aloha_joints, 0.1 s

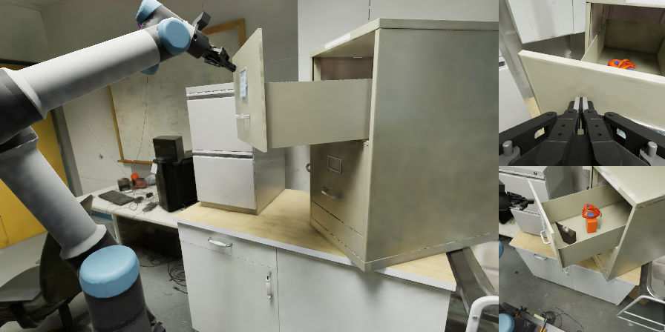R joints -195 -109 86 -128 -100 5, 490 -29 704, 79 -38 -48, -43 -90 1, 1. Camera -228 -553 563, 81 53 -23, 54 -84 -6
[-3.396, -1.908, 1.495, -2.225, -1.737, 0.086, 0.02]

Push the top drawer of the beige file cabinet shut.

[-3.424, -1.880, 1.476, -2.241, -1.709, 0.071, 0.00]
